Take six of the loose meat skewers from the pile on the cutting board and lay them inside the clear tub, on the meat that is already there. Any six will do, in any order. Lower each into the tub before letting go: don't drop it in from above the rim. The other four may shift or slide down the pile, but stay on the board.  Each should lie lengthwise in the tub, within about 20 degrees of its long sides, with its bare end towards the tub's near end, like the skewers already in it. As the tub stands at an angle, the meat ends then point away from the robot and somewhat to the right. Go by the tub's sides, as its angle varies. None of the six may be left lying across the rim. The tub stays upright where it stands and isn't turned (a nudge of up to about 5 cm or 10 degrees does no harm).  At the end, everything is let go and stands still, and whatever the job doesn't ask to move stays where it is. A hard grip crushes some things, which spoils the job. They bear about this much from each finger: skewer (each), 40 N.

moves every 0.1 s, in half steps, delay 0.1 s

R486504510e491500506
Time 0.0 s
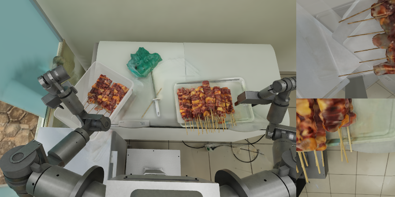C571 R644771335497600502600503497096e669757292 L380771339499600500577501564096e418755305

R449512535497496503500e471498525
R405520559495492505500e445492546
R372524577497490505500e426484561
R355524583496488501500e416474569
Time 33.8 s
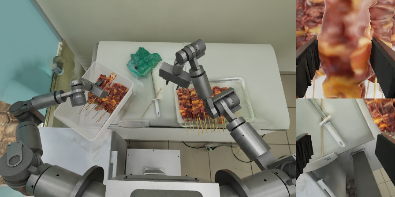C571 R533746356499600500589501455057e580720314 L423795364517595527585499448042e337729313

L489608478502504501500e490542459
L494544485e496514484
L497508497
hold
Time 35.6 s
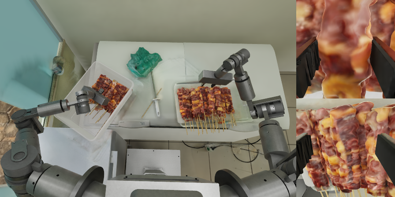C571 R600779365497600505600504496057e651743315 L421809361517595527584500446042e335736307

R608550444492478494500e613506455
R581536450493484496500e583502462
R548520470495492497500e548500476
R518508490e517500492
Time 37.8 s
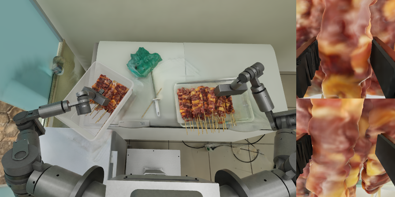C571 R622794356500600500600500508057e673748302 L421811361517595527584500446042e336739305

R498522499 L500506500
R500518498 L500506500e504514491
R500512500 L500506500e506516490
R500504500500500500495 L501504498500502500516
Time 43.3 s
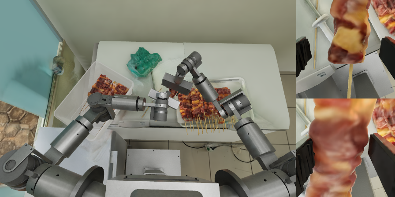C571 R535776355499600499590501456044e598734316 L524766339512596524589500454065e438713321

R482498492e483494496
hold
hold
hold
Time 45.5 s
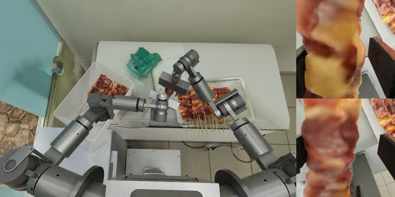C571 R534764353500600499589500455061e589729315 L524768339511596524589501454043e437713322

R502420510e472458504 L502458501500500498495
R500422510 L502456501500500498495
R501454506 L502474500502500500505e502474508
R496490499 L502494500e499484504
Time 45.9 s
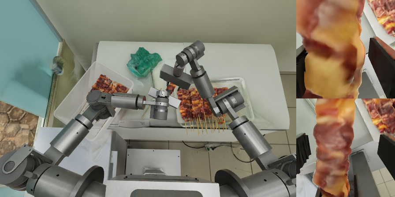C571 R534749355500600500589500454061e585722316 L524760339512596524589500454044e438709323

hold
hold
hold
L493502506e493500504
L472506521e475506514
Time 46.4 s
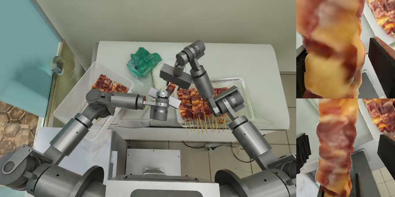C571 R534749355500600500589500454061e584721316 L524760339512596525589500454044e435708324

L446512541499502502500e449512526
L421518556e424518534
L395520568500502500500e398522538
L371522573500504502500e376524539
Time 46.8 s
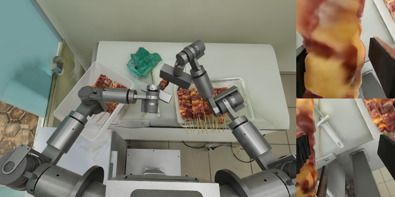C571 R534749355500600500589500454061e584721316 L507763351512596524588501453044e420711330

L351524572e362524533
L339522565500502502500e347522522
L323520558503504503500e336520510
L317516545503502505500e336516493
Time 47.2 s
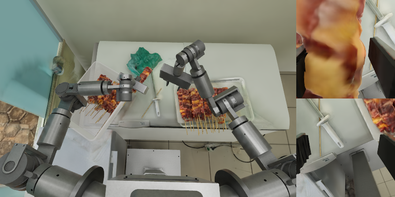C571 R534749355500600500589500454061e584721316 L472768365511596525586503450044e388715334

L316514531503502505500e335510479
L327508516503504505500e344506467
L335504504503502505500e354502456
L348502493503502505500e369498451
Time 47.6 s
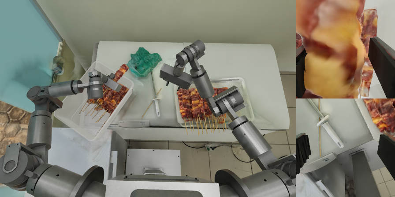C571 R534749355500600500589500454061e584721316 L435769368508596527585508448044e356717329

L374500487503502505500e392496451
L400498485503502505500e416494456
L427496486e440494465
L459498491e466496479
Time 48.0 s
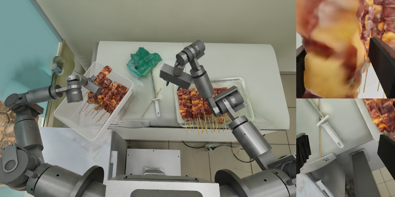C571 R534749355500600500589500454061e584721316 L412769365505596529584512447044e337716321

L485500497e488498493
hold
hold
hold
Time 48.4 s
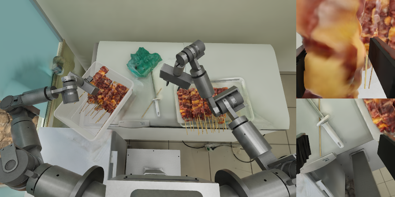C571 R534749355500600500589500454061e584721316 L411769365505596529584512447044e334716318

hold
L499516504502498501500e500502500
L494558518507496504500e497508495
L486606528510494508500e493514489
L476638522510498508500e492516485
L472642504510504508500e488518484
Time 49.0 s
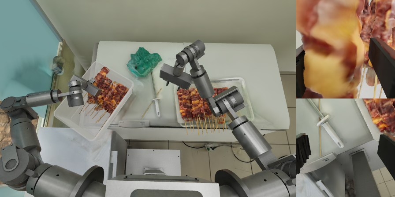C571 R534749355500600500589500454061e584721316 L409789370501593536584519450044e333718317

L471624492508506508500e493516487
L481580488503504505500e496510493
L490530492e500504498
L500504498
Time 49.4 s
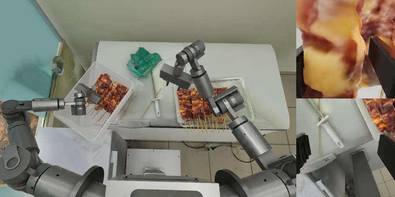C571 R534749355500600500589500454061e584721316 L405807369498592540582525448044e331720315

hold
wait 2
R510506506502498500500e511506504
R538522524503492503500e542522513
R574542544503486505500e581542522
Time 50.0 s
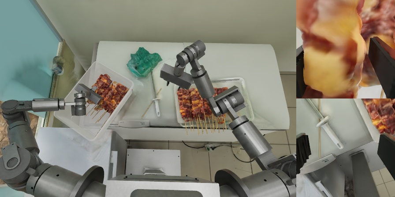C571 R538751357498600501591502458061e591724317 L405807369498592540582525448044e331720315

R609562552505482503500e617554524
R638578546506476501500e648564519
R657590531506470499500e669568503
R671596509503468497500e682564488
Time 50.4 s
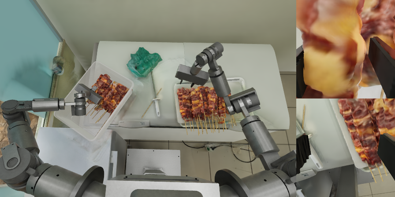C571 R565767367495600505597506477061e618736320 L405807369498592540582525448044e331720315

R666594481499468494500e678552470
R657588461496468493500e665538459
R636574450494470493500e641526454
R602552453492478494500e604514461
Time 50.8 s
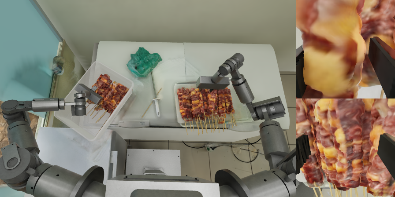C571 R597785359498600502600502503061e650745314 L405807369498592540582525448044e331720315

R563532469495488495500e562506475
R524512488e524502488
R505502497
hold
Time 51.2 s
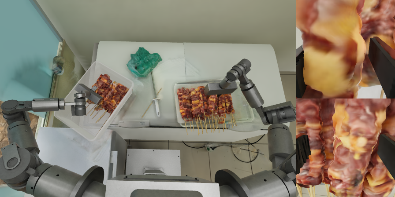C571 R605789355500600500600500509061e661746310 L405807369498592540582525448044e331720315

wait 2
R500512500 L500504500
R500524500500502500500 L498508500
R502526500 L498508500
R502526500 L500508500
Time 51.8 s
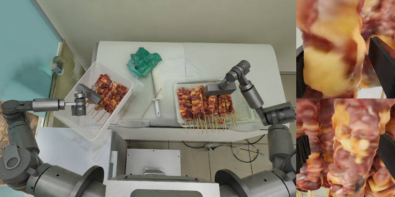C571 R605793355500600500600500508061e661748309 L405808369498592540582525448044e332721314

R500526498e492520483 L500508500
R500524498e490522482 L500508500e500518490
R498518499 L500510500e499522488
R500510500 L501514496498502500500
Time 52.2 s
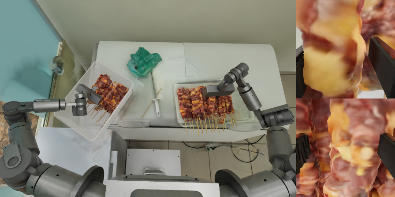C571 R605798355500600500600500508061e660751306 L404810369498592540582525448044e332723313

R500504500500500502495 L500506498498502500516
R500500498500500502495 L500500500500500500516
R502498500500500500490 L500500500500500500505
R500500500500500500490 Le499508494
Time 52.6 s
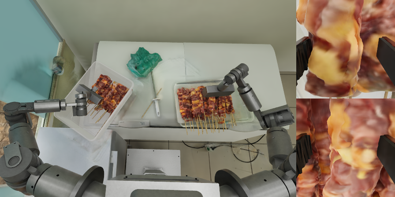C571 R605798355499600500600501508053e661751306 L405811369498592539582524448060e332724313

R500500500500500500490 Le499508494
R500500500500500500490
R500500500500500500490
R500500500500500500490
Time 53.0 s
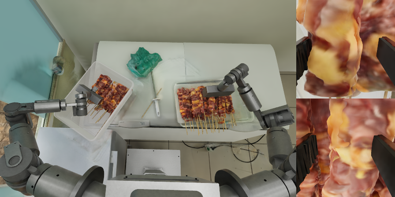C571 R605798355499600500600501508047e661751306 L405811369498592539582524448060e332724313

R500480500500500500495 L504464507
R500460500500500500495 L508428515499500502500
R490454502500500500495e477494514 L520416506493500496500
R482454502500500500505e467496516 L530416495491500488500
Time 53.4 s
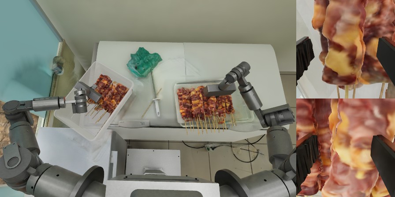C571 R605792355500600500600500508047e659749308 L407799369499593536582522447060e332721315

R469452499 L531412493491500488500e502486508
R463450500 L529412493491500488500e506490509
R453452501 L533418492491500488500
R443452501 L531416493491500488500
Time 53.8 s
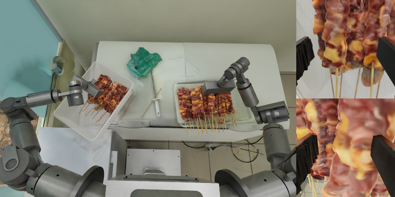C571 R597781355500600500600500508047e649747313 L413781367507596529584510446060e333716318

R441452502e429488523 L531414493491500488510
R441452502e426488519 L529414493491500488510
R463474499 L518452496494500493500e511496510
R492494500 L504488501e509510502
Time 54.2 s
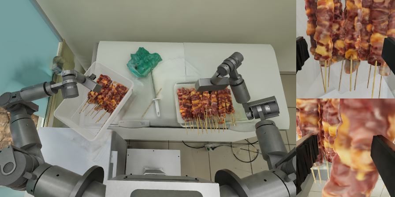C571 R587773355500600500600500508047e639744317 L418766366514596523584501446069e335711321

hold
hold
hold
L509502502e509502504
L535504508e531506519
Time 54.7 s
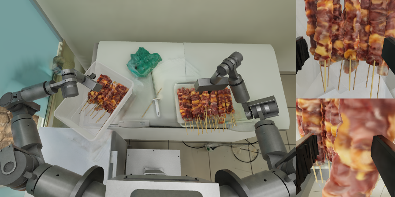C571 R586773355499600500600501508047e638744317 L419765366514596523584500446069e339712323

L569508515e564508534
L602512515498496499500e595510545
L632514510e623512549
L657514502498498500500e648512545
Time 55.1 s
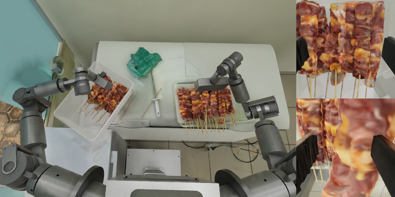C571 R586773355499600500600501508047e638744317 L440767369514596522585499448069e357714330

L673512486496496501500e667510537
L686510471e680508521
L688506454500496500500e681504503
L684502436e679500485
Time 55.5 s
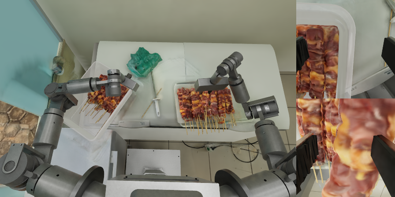C571 R586773355499600500600501508047e638744317 L479770364513597521587499451069e392715334

L673498424502498500500e669498468
L659494415502496501500e658494457
L635490417e635490452
L608488425501498498500e604492453
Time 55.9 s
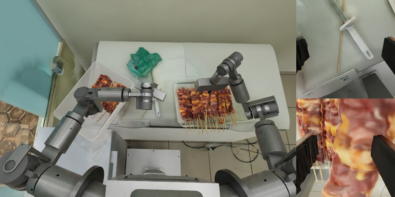C571 R586773355499600500600501508047e638744317 L513768347511597523588501453069e424714328

L577490441e573494462
L545494463e544494475
L515498486e516498490
hold
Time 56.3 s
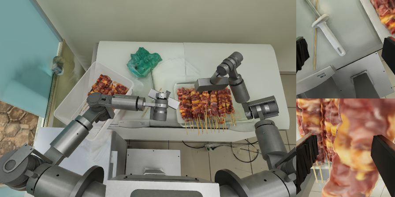C571 R586773355499600500600501508047e638744317 L524767339512596524589500454069e437713322

hold
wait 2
R486502503500504500500e488498503
R451504510499514502500e460494505
R410506511497526503500e428490509
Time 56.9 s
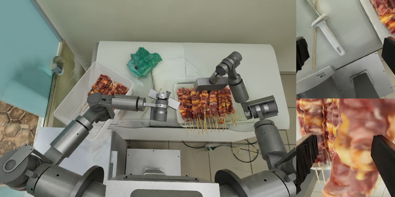C571 R582773356499600499600501502047e632743318 L524767339512596524589500454069e437713321

R377508510497534503500e401482507
R357508505499538502500e387478502
R353508496500538500500e382472495
R361508485500536498500e384468488
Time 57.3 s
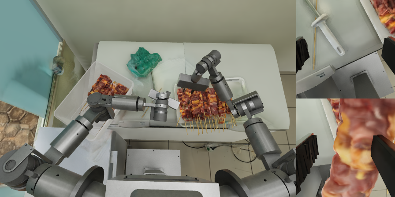C571 R552775358497600499596502472047e612738318 L524767339512596524589500454069e437713321

R376508480501532496500e398468485
R405504479501522496500e420474484
R447500486501512498500e454484488
R480500494e485496495
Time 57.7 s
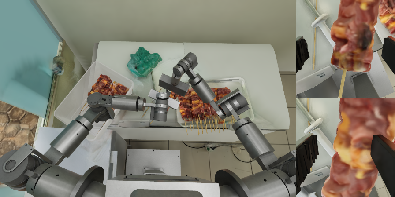C571 R533776354500600500589500455047e595733316 L524767339512596524589500454069e437713321

hold
hold
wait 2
R500488500 L500512500
R502476500 L500524500
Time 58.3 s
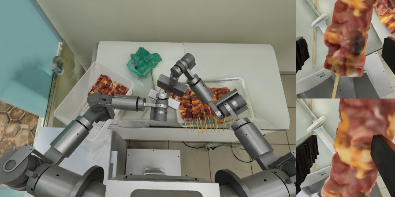C571 R532776354500600500589500455047e593732315 L524768339512596524589500454069e437714321

R502472500 L500528500
R502472500 L500528500
R502482500e483502490 L498518500
R500492500e482508484 L498508500502500501495
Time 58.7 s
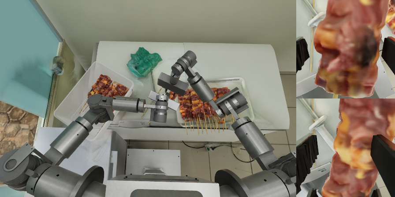C571 R533770355500600501589500455047e593731316 L524773339512596524589500454069e437716321

R497498497 L500506500502500501495
L500502498500500500490e497490507
L500500500500500500490e496490507
L499500504500500500490
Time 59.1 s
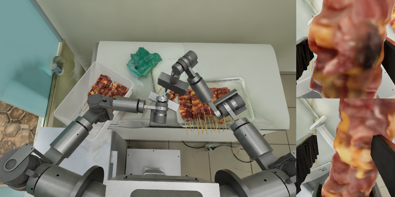C571 R533770354500600500589500455047e591731315 L524774339512596525589501454058e437716321

L500500500500500500490
L500500500500500500490
L500500500500500500490
R500488500500500500515 L500488500500500500490
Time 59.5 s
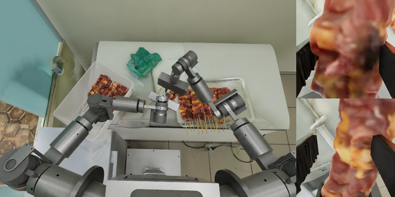C571 R533770354500600500589500455047e591731315 L524774339512596525589501454048e437715321

R500476500500500500515 L500476500500500500490
R499450502 L500466500500500500495
R501428504e474464504 L502460500500500500495
R502420508e472460504 L502456501500500500495
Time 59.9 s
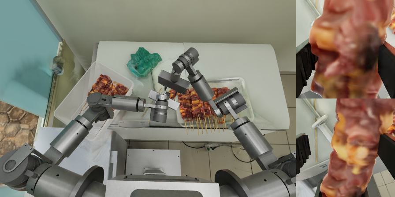C571 R534760355500600500589500455061e588726316 L524767339511596524589501454048e437712322

R500420508 L502456501500500498505
R501454506 L502474500
R496492499 L500494500e499486504
Le499488504
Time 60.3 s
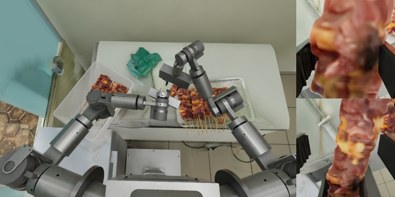C571 R533749356500600500589500455061e583721316 L524762339512596524589500454048e438709323

hold
hold
hold
L493502504e495502503
L473508515496502501500e473510515
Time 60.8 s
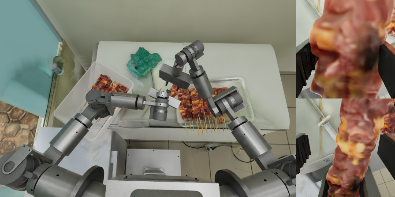C571 R533749355500600500589500455061e583721315 L524762339512596524589500454048e434709325

L445514527494502499500e442518526
L417516538491502496500e410528536
L391518544490504494500e384536538
L371518547490504494500e364538532
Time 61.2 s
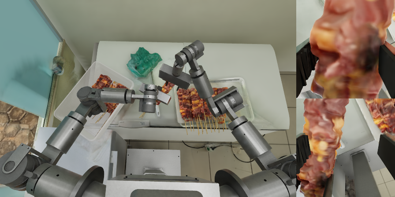C571 R533749355500600500589500455061e583721315 L510764346515597519588496452048e421713329

L354516545492504494500e349536523
L341510539495502495500e336534510
L332506529497502495500e332530494
L330502521501502494500e329524481
